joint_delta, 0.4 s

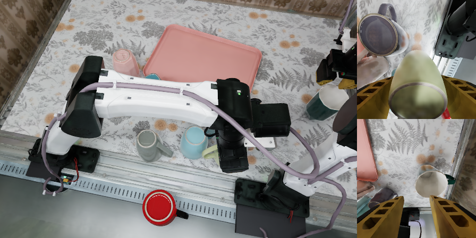R joints -20 100 92 -82 -1 -18, 301 -400 164, -1 1 -100, -1 -100 -1, 45. L joints -83 127 117 -70 -1 -5, 85 -162 115, 5 -18 -98, -97 -26 0, 76. Camera -119 -67 701, 40 8 -91, 20 -98 0

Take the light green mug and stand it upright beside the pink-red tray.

R504485482502468500501 L515472616381513466459
